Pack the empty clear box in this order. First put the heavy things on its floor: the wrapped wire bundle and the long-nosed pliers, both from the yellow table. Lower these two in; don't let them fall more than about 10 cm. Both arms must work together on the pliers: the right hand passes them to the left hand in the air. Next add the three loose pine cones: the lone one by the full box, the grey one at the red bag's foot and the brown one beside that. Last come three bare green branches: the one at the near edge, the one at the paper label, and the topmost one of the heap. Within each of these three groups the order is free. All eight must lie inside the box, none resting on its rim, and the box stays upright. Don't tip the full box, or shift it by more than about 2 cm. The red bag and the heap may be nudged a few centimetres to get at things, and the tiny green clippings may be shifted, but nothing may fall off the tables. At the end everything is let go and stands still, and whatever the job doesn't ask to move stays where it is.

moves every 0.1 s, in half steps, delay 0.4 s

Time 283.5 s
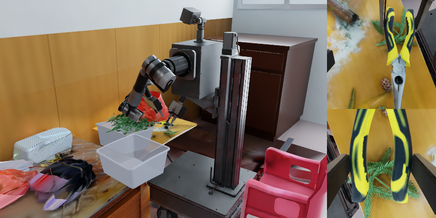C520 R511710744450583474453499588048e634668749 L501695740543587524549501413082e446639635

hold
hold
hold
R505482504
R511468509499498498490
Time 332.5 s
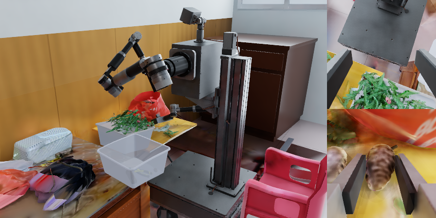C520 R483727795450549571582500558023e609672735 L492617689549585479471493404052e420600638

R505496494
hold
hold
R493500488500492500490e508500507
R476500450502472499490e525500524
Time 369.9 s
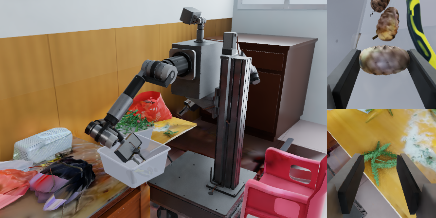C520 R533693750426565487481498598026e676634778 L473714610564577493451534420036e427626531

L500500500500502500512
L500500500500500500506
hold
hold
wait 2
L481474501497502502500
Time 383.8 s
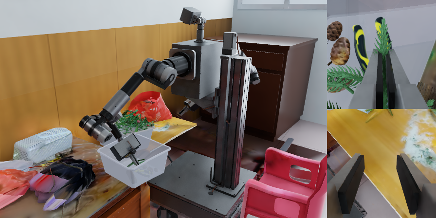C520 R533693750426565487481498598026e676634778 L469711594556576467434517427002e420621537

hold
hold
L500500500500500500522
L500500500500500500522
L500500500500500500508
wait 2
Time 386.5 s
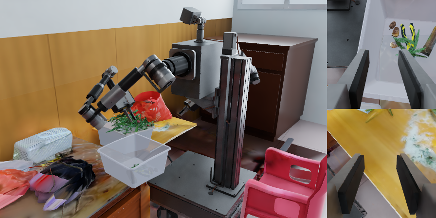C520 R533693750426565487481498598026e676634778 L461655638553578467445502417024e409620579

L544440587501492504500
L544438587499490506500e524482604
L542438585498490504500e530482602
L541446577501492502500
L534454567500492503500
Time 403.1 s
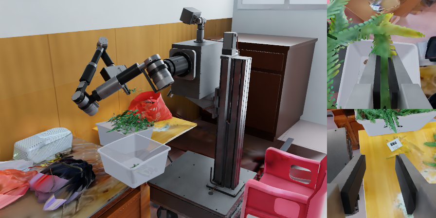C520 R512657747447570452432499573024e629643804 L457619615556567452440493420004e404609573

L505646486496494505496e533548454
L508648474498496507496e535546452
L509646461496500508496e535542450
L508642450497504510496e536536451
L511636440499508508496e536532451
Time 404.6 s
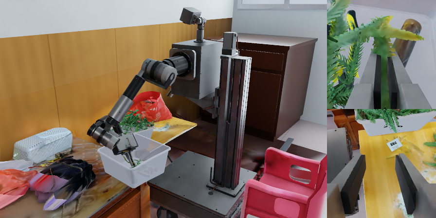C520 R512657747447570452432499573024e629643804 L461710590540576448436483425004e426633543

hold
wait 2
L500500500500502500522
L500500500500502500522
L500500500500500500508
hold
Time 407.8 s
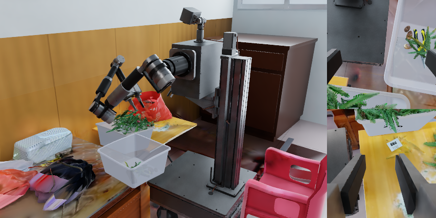C520 R512657747447570452432499573024e629643804 L470643656551579467451496413070e415624604

L534454564503492500500
L519474533
L503492508e508502511
Le506506505
hold
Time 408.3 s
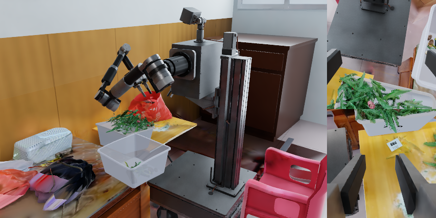C520 R512657747447570452432499573024e629643804 L481628678554580474460498408070e418617623

hold
hold
R500502500e502500499
R494508502498504497500e496502498
R486516505495510494500e490506497
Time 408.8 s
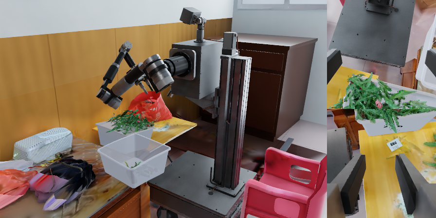C520 R512657747447570452432499574024e629643804 L481628678554580474460498409070e419615626

R479522508496514491500e482510496
R473530507493518488500e475512493
R468536506491524484500e470514492
R464542509490528483500e466516490
R460548509489528481500e460516489
R457554509489532478500e455516489
R453558507491536477500e451516486
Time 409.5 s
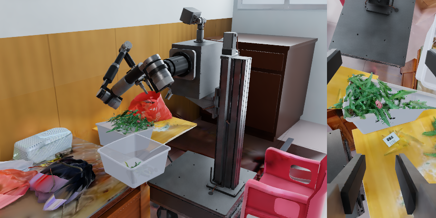C520 R506664750447573457446510583024e624645803 L481628678554580474460498409070e419615626

R454562504492536479500e449516485
R454564504492538479500e448516483
R454566504494540478500e444514481
R455566503495540479500e441514481
R454564501496542481500e441512481
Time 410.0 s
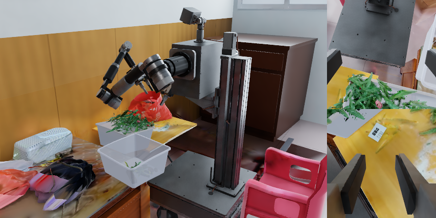C520 R495679753450580467479526594024e613649800 L481628678554580474460498409070e419615626

R457564502499544481500e440510479
R457562502500542483500e439508478
R458558501501542487500e441506476
R460552502503542490500e444504477
R464548504506540491500e444502477
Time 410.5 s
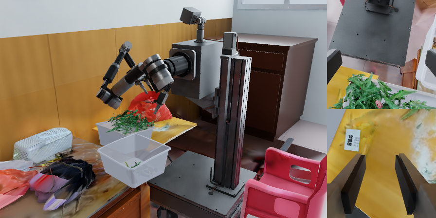C520 R483697755456588483524530592024e599652795 L481628678554580474460498409070e419615626

R464542504507538492500e445500476
R464536504508536497500e448498476
R465532506507534500500e454498477
R469526508508530501500e457496479
R470520507510528503500e460496479
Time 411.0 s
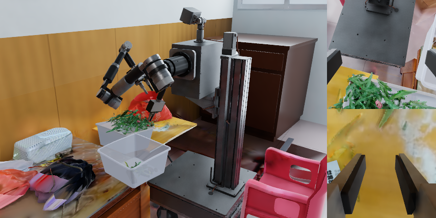C520 R473711757462592502561524575024e584653789 L481628678554580474460498409070e419615626

R473514507508524504500e464496481
R476510505506520505500e470496482
R479506505506518505500e474496484
R484504505505514504500e478496486
R488502504504510502500e484496492
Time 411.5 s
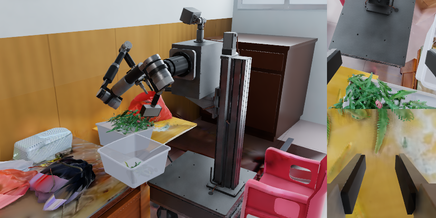C520 R465718760463591520580520556024e573653783 L481628678554580474460498409070e419615626

R494502502503506500500e489498495
Re496500498
hold
hold
hold
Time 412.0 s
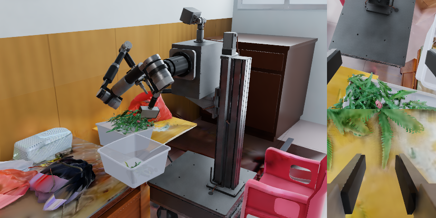C520 R461719761464589528586521547024e568652781 L481628678554580474460498409070e419615626

hold
R497508510503496498500
R494514519505494494500
R494512519502496493500e501514474
R495514514502496496500e507524463
R498526507500498497500
R496518505
R496518505e503514473
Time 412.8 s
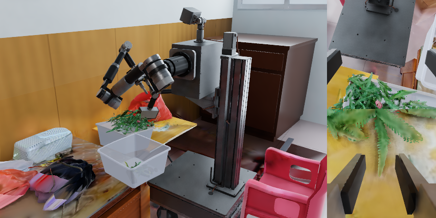C520 R459720765465589530585516550024e567652779 L481628678554580474460498409070e419615626

R495524504e504518465
R500520497
R497518500
R495524504
R497518502e501508477
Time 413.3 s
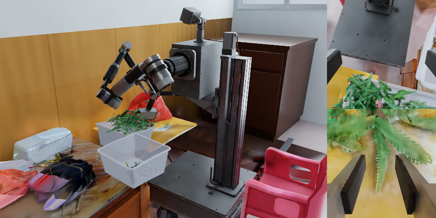C520 R459726766466589530585515551024e568655773 L481628678554580474460498409070e419615626

R500506500500500497476e500508480
R502504496499500498476
hold
hold
hold
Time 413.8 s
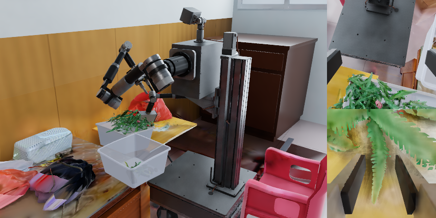C520 R458730767467590530585514551005e569657769 L481628678554580474460498409070e419615626

R511476502
R524452505
R540438491
R553432471
R550444464
R543458464
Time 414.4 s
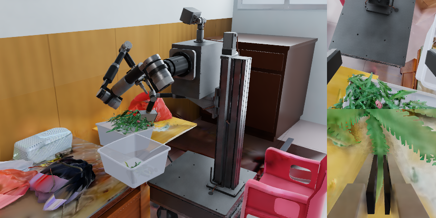C520 R460725766467590530585514551004e571658770 L481628678554580474460498409070e419615626

R524478478
R505494494
hold
hold
R501502502500496500496e504500505
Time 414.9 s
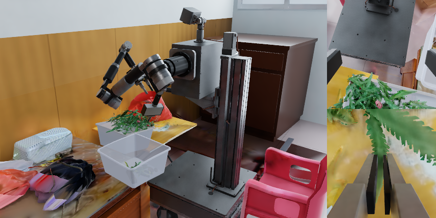C520 R471712759467590529585515551004e577659773 L481628678554580474460498409070e419615626

R505508504500486500496e517498517
R514514505501472502496e534496537
R526518506503460500496e553494553
R538522505503450500496e566488563
R549522499502444503496e581482570
R565520497502442503496e590476573
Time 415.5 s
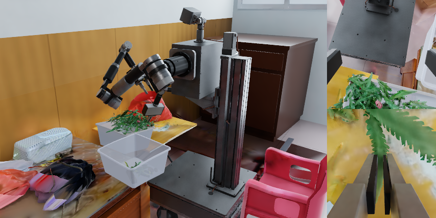C520 R472714759463589526578515560004e582659777 L481628678554580474460498409070e419615626

R577516491502442503496e596468571
R585510485501444504496e598462567
R590506481498448507496e598458560
R590500481498454507496e594456551
R584494483499462508496e584456540
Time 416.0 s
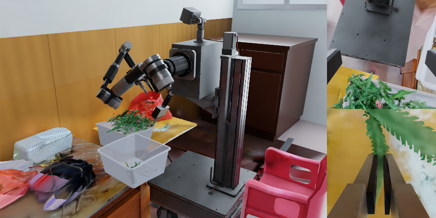C520 R485718756452587504536515592004e601654793 L481628678554580474460498409070e419615626

R570490484498470507496e570460531
R555492487498480504496e551470522
R532494494498490504496e531480512
R514498499e514492505
hold
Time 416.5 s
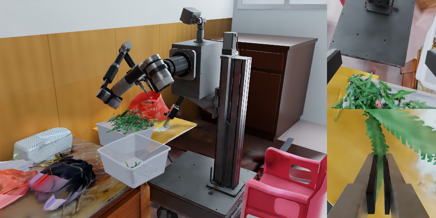C520 R507717749448583481494519598004e622644805 L481628678554580474460498409070e419615626

hold
hold
hold
L507508512500496500500e505504504
L517528544499484498500e515514511
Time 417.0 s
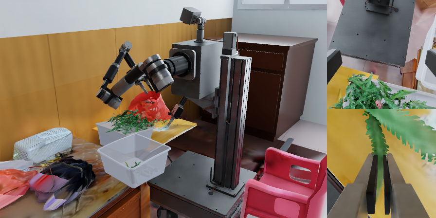C520 R510716749448583479491519598004e627641807 L481628678554580474460498409070e420617626

L531558584496468498500e529530519
L539588615493456498500e542542524
L543614637493448500500e554550527
L542634645494444505500e564554530
L538650643495446506500e571554530
L532656632497450510500e574552527
L529652615499454513500e575548525
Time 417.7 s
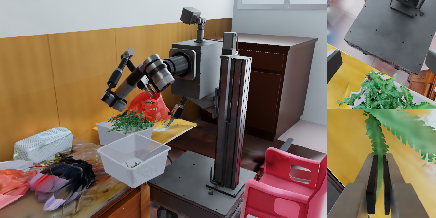C520 R510716749448583479491519598004e627641807 L488646703560579492493495400070e428624630

L527636594501462512500e570540521
L522612571501472512500e559532516
L517582547503480510500e547522513
L512546526502490506500e528514504
L506518508e512504503
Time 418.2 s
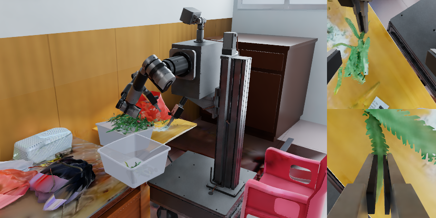C520 R510716749448583479491519598004e627641807 L495685738550585518539497408070e444636637

L503504500
hold
hold
hold
R501484504500498500496
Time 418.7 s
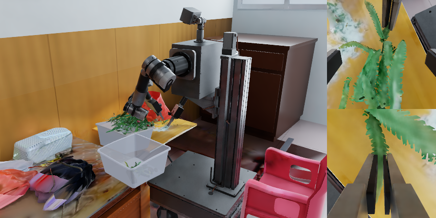C520 R510716749448583479491519598004e628641807 L497697745544587523548499412070e453640639

R500466510
R499458513e517506490
R501460509e522514479
R504464502
R504462502
R501478502e509508489
R500494503e507512485
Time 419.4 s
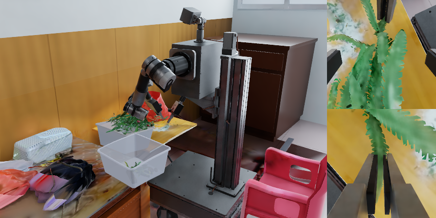C520 R511709751448583478490519598004e629641807 L497696745544587523548499412070e453640639

hold
hold
L501500502500500500460
L501500502500500500460
L500500500500500500460e516512498
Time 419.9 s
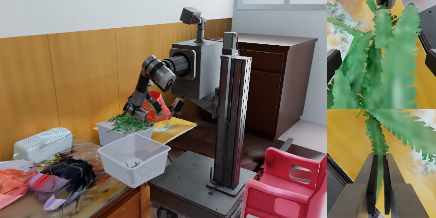C520 R512704751448583478490519598004e632642805 L497697745544587523548499412070e453640639

L500500500500500500464e516512498
L504500499502500499471
L502500499500500500472
L502500499500500500472
L503500500500500500473
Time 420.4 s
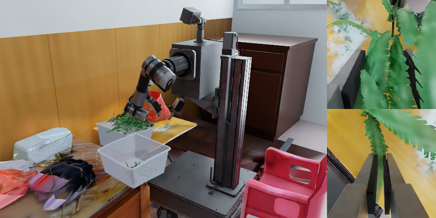C520 R512704750449583477489520597004e632642805 L496697746543587525548501412029e454641639

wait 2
R498500501503498500524
R498500501503498500524
R498500501500500500508 L502500499499502498475
L500500500500502500476
L500498500500500500476
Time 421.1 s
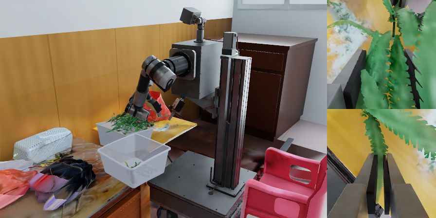C520 R512704750449583478489519597020e632642805 L496697745543587525549501413026e455641639

L500500500500500500476
R511472505
R521446509
R522434514
R525432514e525482507
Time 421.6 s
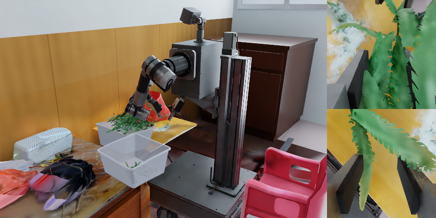C520 R512704750449583478489519598028e632641806 L497697745543587524548500412025e455641639

R514460509e519494499
R504492502
hold
hold
hold
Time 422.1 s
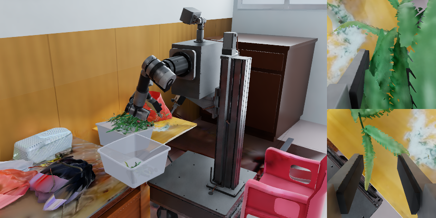C520 R517690754448583479489519598028e635638808 L497696745543587524548501412023e454641638

L497484475499508498490
L492468449499516498490
L484454427500520497490
L482446414499524496490e478520456
L480444411500526497490e483518460
L485442412501526494490
L479444409499528496490
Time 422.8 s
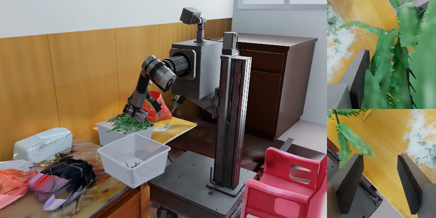C520 R517690754448583479489519598028e636637808 L497691735547586518538499407023e451642635

L477444410500528497490
L474442413500530497490e477498475
L471442412499530496490e480498480
L473442416499530496490
L469442414499532496490
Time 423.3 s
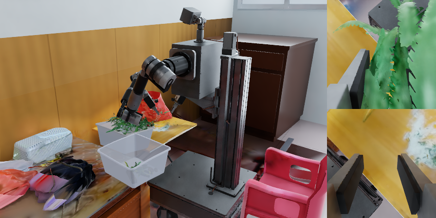C520 R517690754448583478489519598028e636637808 L492675710554584504512497401023e443643625

L468442415499534496490
L466442416500534497490
L468442415499534496490
L468442415499534496490
L468442415501534494490
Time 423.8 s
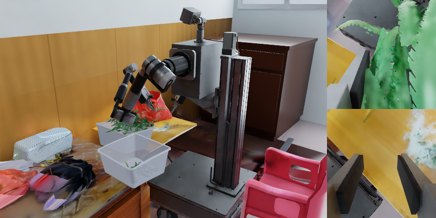C520 R517690754448583478489519598028e636637808 L485660686556582485480496402023e435640619

L468442415499534496490
L466442413500532497490
L468442415500532497490
L468444415499534496490
L468444415499534496490
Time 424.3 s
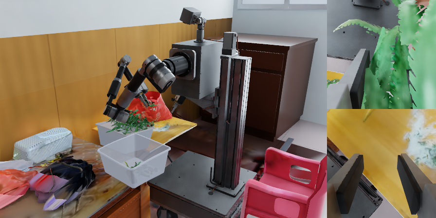C520 R517690754448583478489519598028e636637808 L477644662551579466449497414023e426634615

L470450425500528497490e456454470
L476456436500522497490e458454469
L484476465500512500490
L494496492
hold
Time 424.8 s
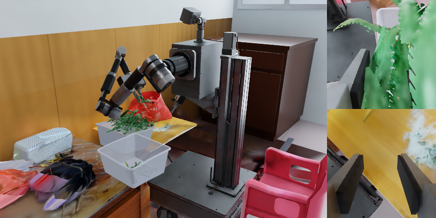C520 R517690754448583478489519598028e636637808 L468629640542577452425499433023e419627610

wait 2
L503508500499498498490e499504491
L504534499498492494490e499514464
L505570494497484490490e498528430
L505606486495478489490e500536398
L500638473495476489490e504536376
